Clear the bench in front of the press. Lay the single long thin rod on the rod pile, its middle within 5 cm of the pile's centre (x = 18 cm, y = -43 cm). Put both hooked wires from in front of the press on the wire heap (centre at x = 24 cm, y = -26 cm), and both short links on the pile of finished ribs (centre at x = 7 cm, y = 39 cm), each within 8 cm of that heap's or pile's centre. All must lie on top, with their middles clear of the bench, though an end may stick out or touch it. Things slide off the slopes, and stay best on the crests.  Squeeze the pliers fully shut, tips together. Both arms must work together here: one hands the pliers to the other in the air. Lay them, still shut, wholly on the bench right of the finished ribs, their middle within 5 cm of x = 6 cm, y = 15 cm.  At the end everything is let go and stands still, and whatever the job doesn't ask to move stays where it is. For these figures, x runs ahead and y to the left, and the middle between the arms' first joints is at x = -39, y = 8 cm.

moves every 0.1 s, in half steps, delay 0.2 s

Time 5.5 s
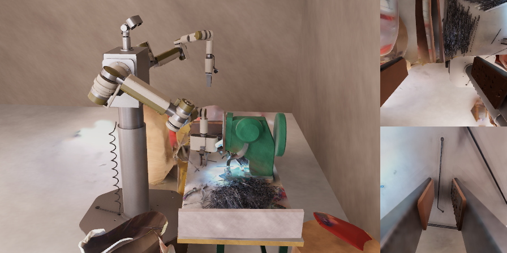C520 R519722708500600500404501528021 L530630805500600501490501401084

R500500500500500500485
R498498500500500500487
R500498498
hold
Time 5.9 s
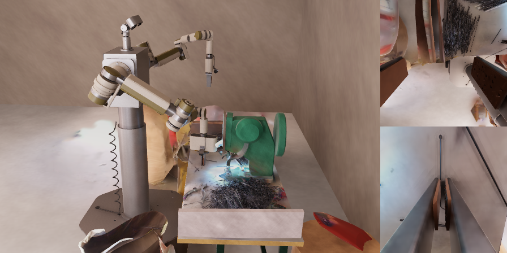C520 R519722708500600500404500528004 L530630805500600501490501401084

hold
R500488500
R500478500
R502468498
R502464498
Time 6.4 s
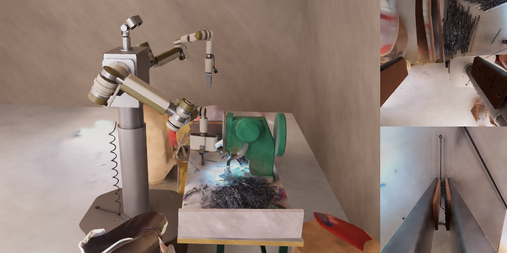C520 R519720708501600500404501528004 L530630805500600501490501401084

R502478498
R502494500
hold
hold
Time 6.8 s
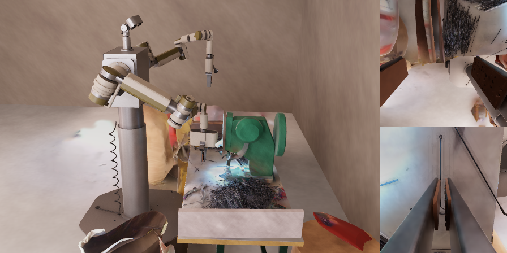C520 R519715708501600500404501528004 L530630805500600501490501401084

R480478498500502500507
R459456494500504500500
R450440461500514500500
R448430427502524498500
R479444394506526495500
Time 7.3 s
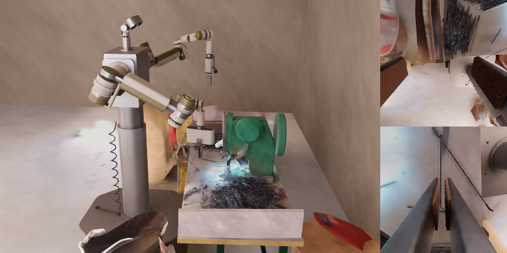C520 R511707705500600500406500534005 L530630805500600501490501401084

R505462375510526495500
R526478370512522495500
R542488369509520493500
R557492371507520493500
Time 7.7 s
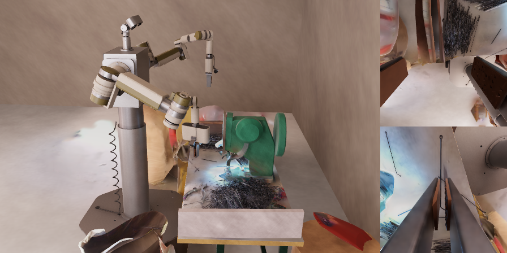C520 R510698682504600507413500550005 L530630805500600501490501401084

R565494378508518495500
R576498383506516495500
R583500389502514496500
R587502396500510500500
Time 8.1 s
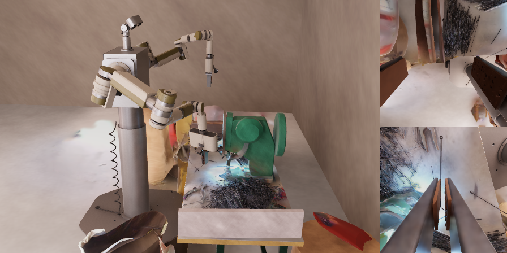C520 R523697656509599512420500560004 L530630805500600501490501401084

R594502403498510500500
R600504415494510503500
R606506418494508505500
R606510434493504507500
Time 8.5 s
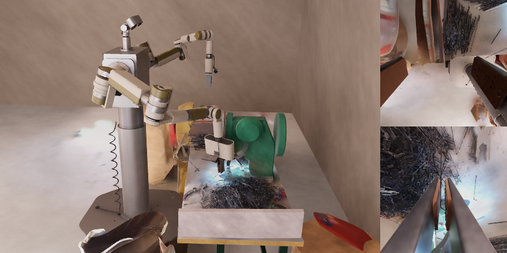C520 R543698635509599509425501566004 L530630805500600501490501401084

R603514443491504509500
R588518460491504509500
R570520474491502507500
R545524489494502505500
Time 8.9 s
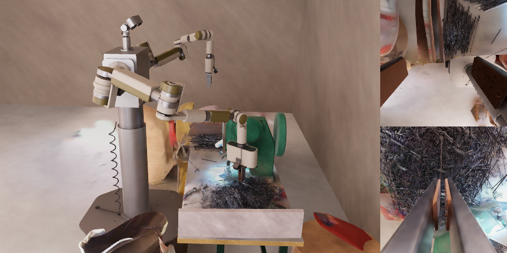C520 R565701621503600502427501568004 L530630805500600501490501401084

R524526499498502502500
R508516501
R502504502
hold
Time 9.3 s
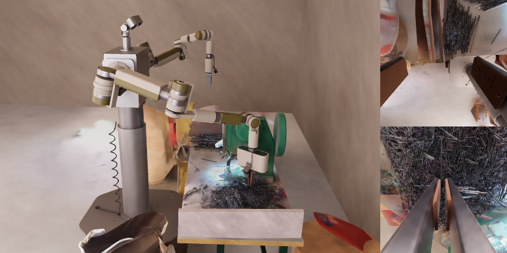C520 R571705619501600500428501569004 L530630805500600501490501401084

hold
hold
R500500500500500500514
R500498500500500500513
R491482511506500495516
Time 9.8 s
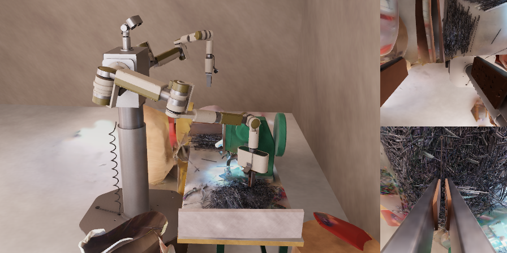C520 R571705619501600500428501569013 L530630805500600501490501401084

R480470522511498491511
R450476540522494480500
R424486560533492468500
R407498556535492470500
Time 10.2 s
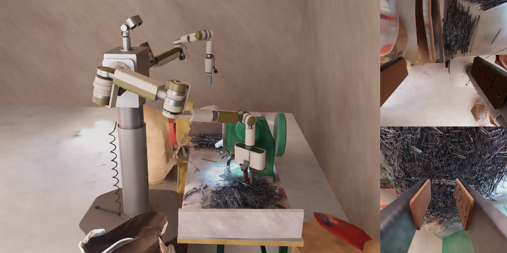C520 R567701627510599510426501567029 L530630805500600501490501401084

R397504553533492472500
R395512557526496479500
R392518564519496486500
R411530572511494493500
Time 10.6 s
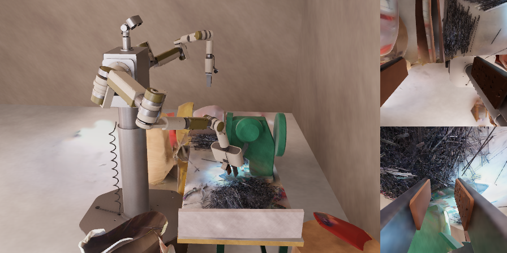C520 R546701641530589535423501563029 L530630805500600501490501401084

R421540587508494497500
R442544583504494498500
R460546575504494498500
R481540552
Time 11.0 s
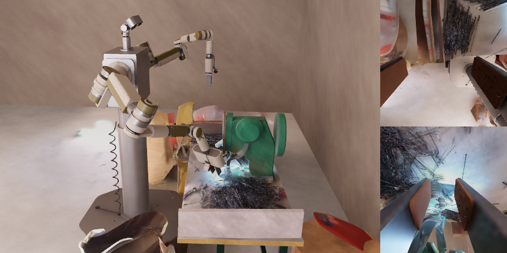C520 R531708658532585542420501560029 L530630805500600501490501401084

R493534533502498500500
R500518516
R499506506
hold
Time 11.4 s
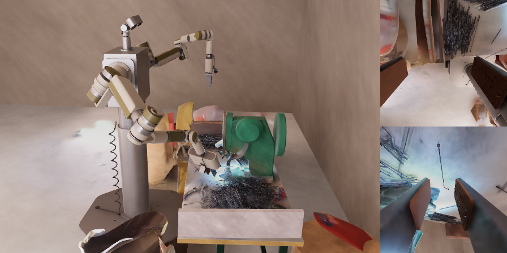C520 R528714666532584544419500559029 L530630805500600501490501401084

hold
hold
R509506509500500500490
R516514518500500500490
R514518517
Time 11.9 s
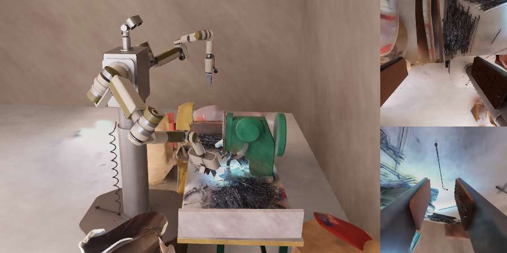C520 R529715667532584544419500559023 L530630805500600501490501401084

R507518511
R503516506
R500514502
R500512500
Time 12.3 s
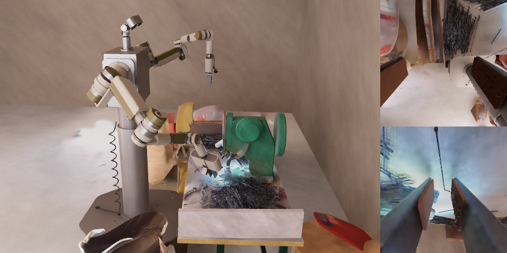C520 R531719669532584544419500559020 L530630805500600501490501401084

R498510500
R498506500
hold
hold
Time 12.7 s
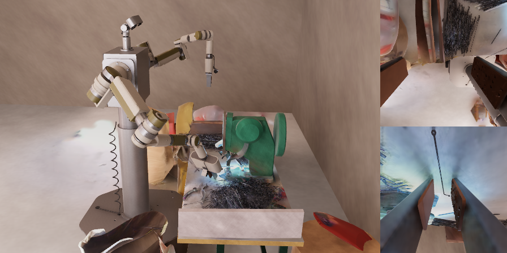C520 R531720669532584544419500559020 L530630805500600501490501401084

hold
R500500498500500500495
R500500500500500500495
R500502500500500500494
R500502500500500498494
R500500500500500500495
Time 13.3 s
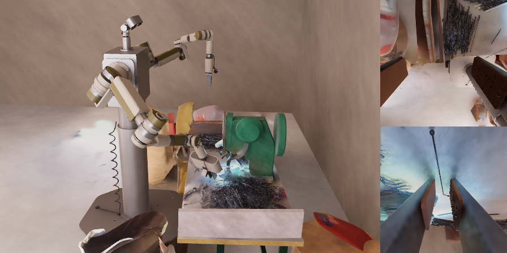C520 R531720670532584544419500559015 L530630805500600501490501401084

R500500500500500500495
R500500500500500500495
R502502498500500500495
hold
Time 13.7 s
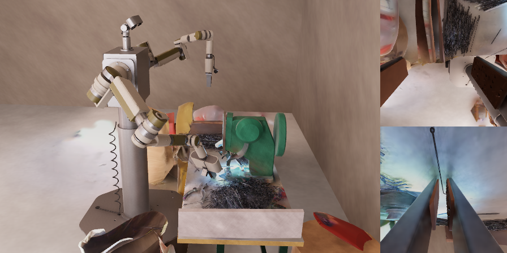C520 R531720670532584545419500558005 L530630805500600501490501401084

R500492498
R502484496
R506478483
R509474473
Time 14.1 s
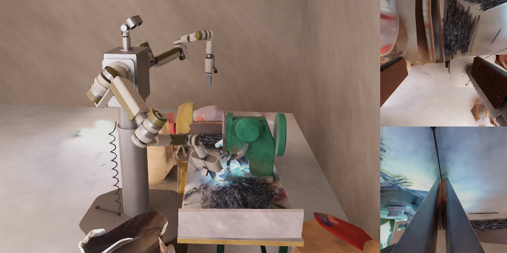C520 R531718670532584544419500558000 L530630805500600501490501401084

R511480471
R509486473
R504492485
R501496494
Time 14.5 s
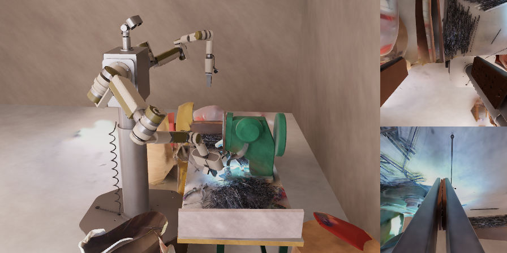C520 R533715664532584544419500558000 L530630805500600501490501401084

hold
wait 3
R496508519500500500519
R490516537500500500519
R488520536500500500506
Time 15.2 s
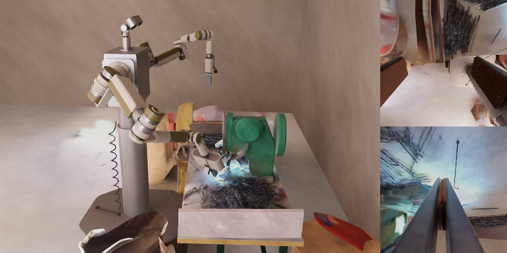C520 R533715664533584544419501559012 L530630805500600501490501401084

R492524523
R497520510
R498516502
R498512500
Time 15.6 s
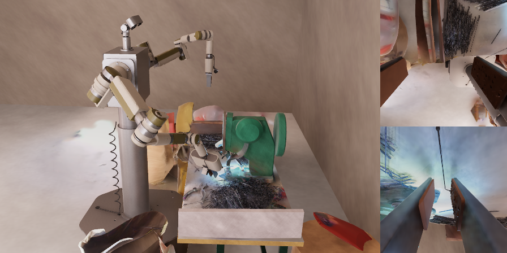C520 R531719669532584544419501559019 L530630805500600501490501401084

R498510500
R500504500
R500502500
hold
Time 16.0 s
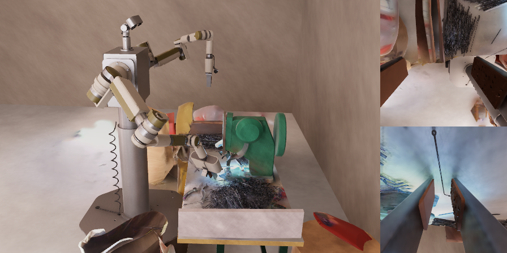C520 R531720669532584544419500559019 L530630805500600501490501401084

hold
R500500500500500500495
R500500502500500500495
R500500500500500500494
R500500500500500500494
R500500500500500500495
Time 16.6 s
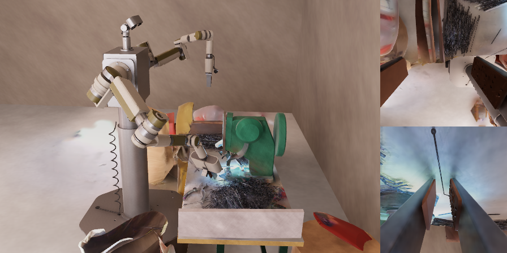C520 R531720669532584544419500559013 L530630805500600501490501401084

R500500500500500500495
R500500500500500500495
R500500500500500500495
hold
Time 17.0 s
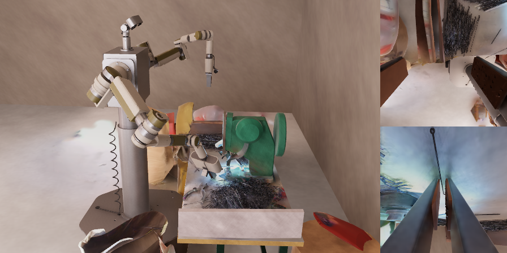C520 R531720669532584544419500559003 L530630805500600501490501401084

hold
hold
R500500500500500500507
hold
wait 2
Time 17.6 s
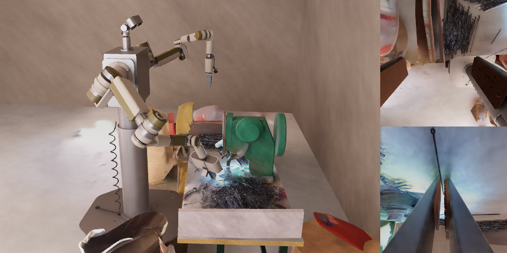C520 R531720669532584544419500559003 L530630805500600501490501401084

R500492498
R500484496
R506476483
R509472475
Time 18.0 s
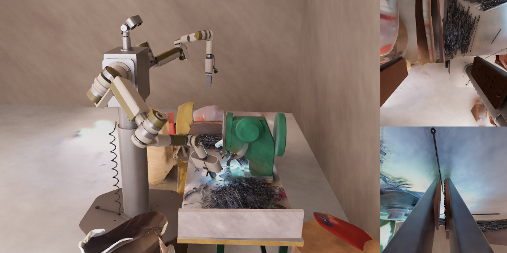C520 R531719669533584544419501559003 L530630805500600501490501401084

R511476471
R509482473
R506492483
R502498496
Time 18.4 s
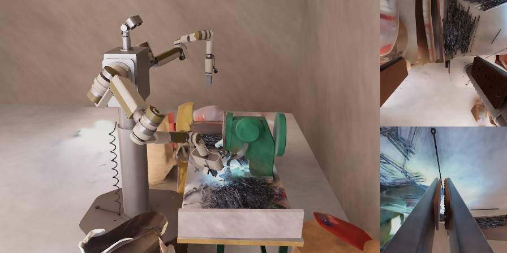C520 R533714664532584544419501559003 L530630805500600501490501401084

hold
hold
R500486478
R498472458
R514456428500504500500
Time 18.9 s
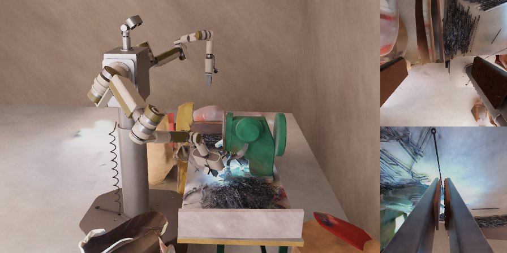C520 R533713662532584544419500558003 L530630805500600501490501401084

R528446408500506500500
R548454398498508500500
R562466399498508500500
R573478408500508498500
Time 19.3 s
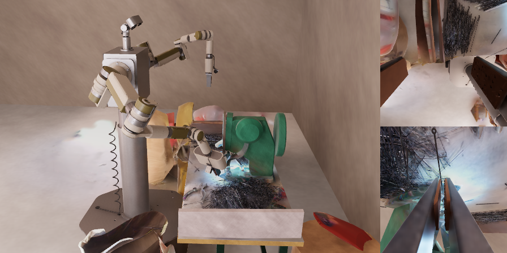C520 R538704645533584543420500560003 L530630805500600501490501401084

R583488409500508498500
R578492423500506500500
R577490431
R564494443
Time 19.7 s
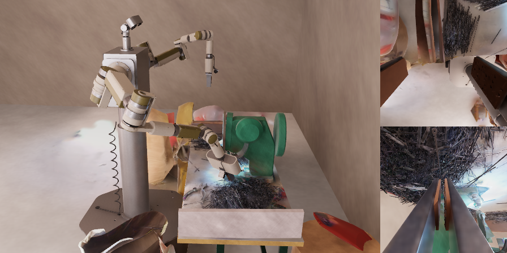C520 R554701625535584541424501565003 L530630805500600501490501401084

R551500454502502498500
R533514472
R517522486
R506514497
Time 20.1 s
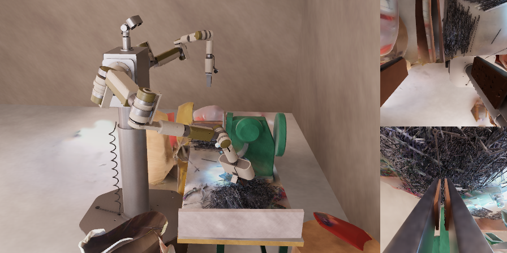C520 R565702615537584541424501565003 L530630805500600501490501401084

hold
hold
hold
hold
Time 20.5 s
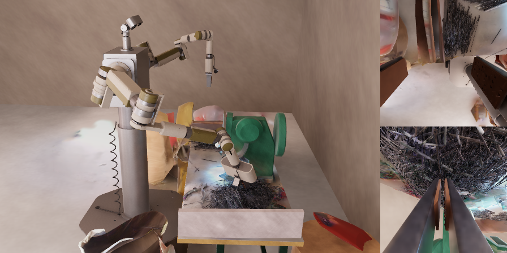C520 R565704615536584541424501565003 L530630805500600501490501401084

R498500500500502500514
R498498500500502500514
R482484518498496502516
R465472534496494504511
R436482561494494505500
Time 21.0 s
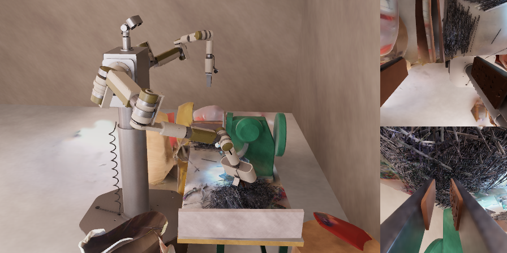C520 R564703617535584541424500565025 L530630805500600501490501401084

R410496584494492503500
R403508589494490503500
R403512589496490504500
R401514593494486505500
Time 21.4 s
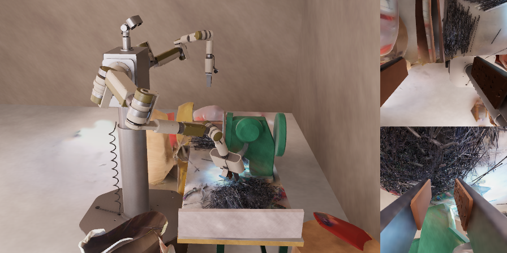C520 R548701633531587539420501561028 L530630805500600501490501401084

R402516595492482505500
R406516599492476505500
R408514602492472505500
R411512612488466505500
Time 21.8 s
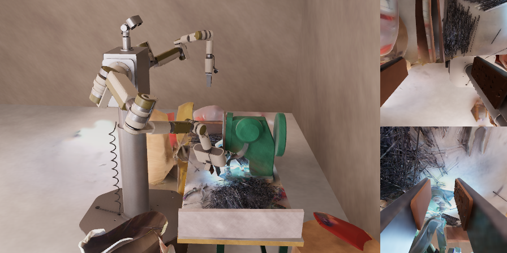C520 R527704652522590538413501549028 L530630805500600501490501401084

R421512611487462505500
R431510624483454506500
R439510629478450504500
R456508635476444501500
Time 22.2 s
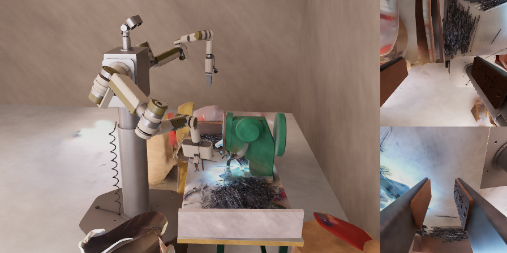C520 R509708675507595531402500522028 L530630805500600501490501401084

R465510641472438499500
R482514631474446497500
R491520620475450495500
R493524585483464496500
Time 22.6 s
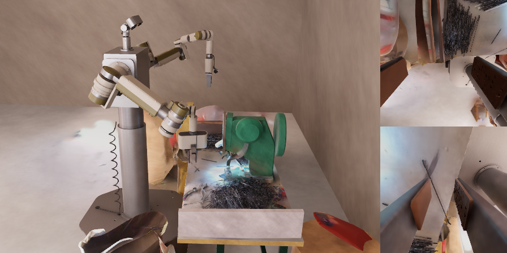C520 R503711700498599510402501479028 L530630805500600501490501401084

R495530549492480497500
R498520520496492496500
R497504506
hold
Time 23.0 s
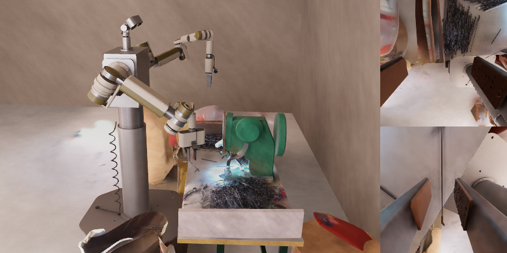C520 R502717711500600500408500461028 L530630805500600501490501401084

hold
hold
R504516502500502500490
R504532504500500500490
R500526502
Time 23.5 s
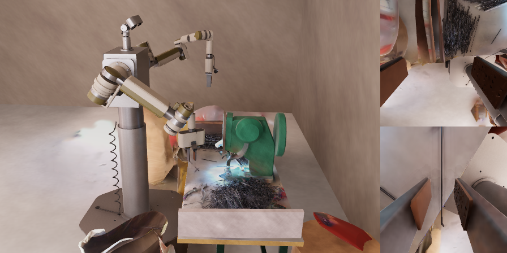C520 R503717711500600500408500461022 L530630805500600501490501401084

R498516502
R500510502
R500510500
R500506500
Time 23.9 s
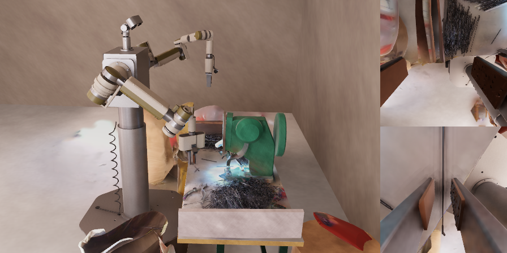C520 R503722712500600500408500461019 L530630805500600501490501401084

hold
hold
hold
R500500500500502500490
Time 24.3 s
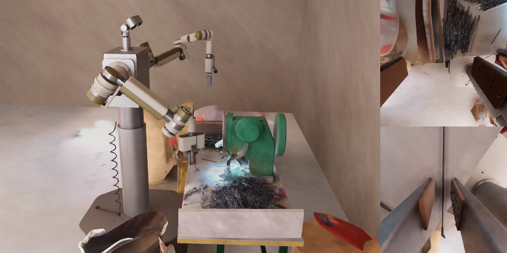C520 R503722712500600500408500460019 L530630805500600501490501401084

R500502500500502500490
R502500500500502500487
R500498500500500500490
R500498500
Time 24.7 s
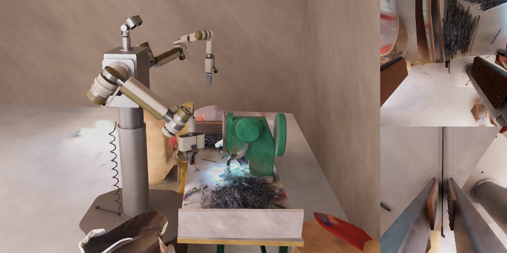C520 R502722712500600500408500461002 L530630805500600501490501401084

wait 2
R500488500
R502476500
R504468498
R504464498
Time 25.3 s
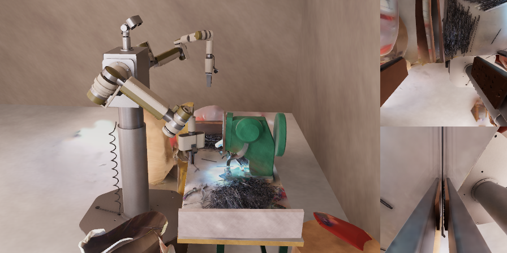C520 R502720712500600500408500461002 L530630805500600501490501401084

R502480500
R502494500
hold
hold
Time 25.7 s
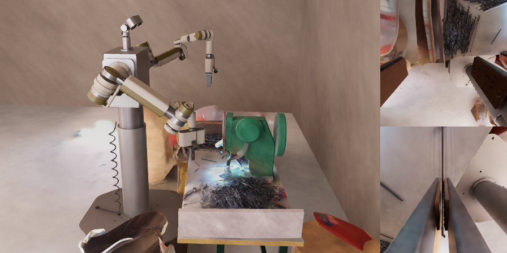C520 R503715712501600500408501461002 L530630805500600501490501401084

R505488475500502500507
R511476451
R517472412
R516472386500502498500
R514478370500504498500
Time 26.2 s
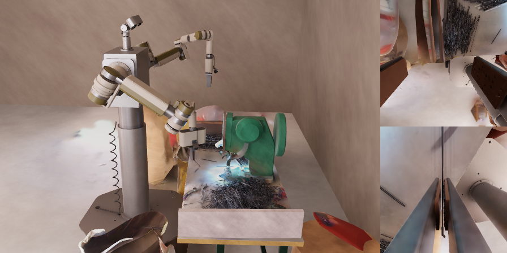C520 R504711702500600500408500461002 L530630805500600501490501401084

R512486366500506500500
R512492364500506500500
R514494366500506500500
R520496367500508500500
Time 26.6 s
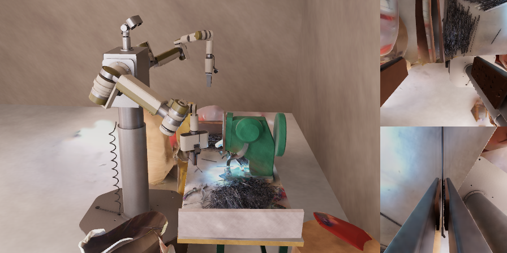C520 R506708675501600500407501464002 L530630805500600501490501401084

R526496370498510500500
R534496370498510500500
R541496373500510498500
R549492376498512498500
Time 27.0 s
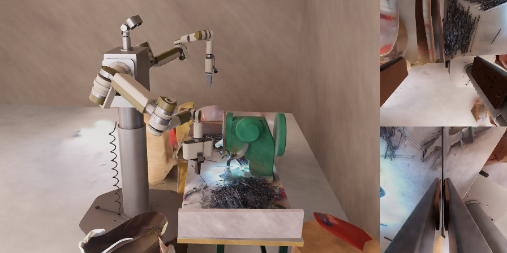C520 R511707649500600501405500468002 L530630805500600501490501401084

R554490382498510500500
R562488387500510500500
R567486388498510500500
R571484390498510498500
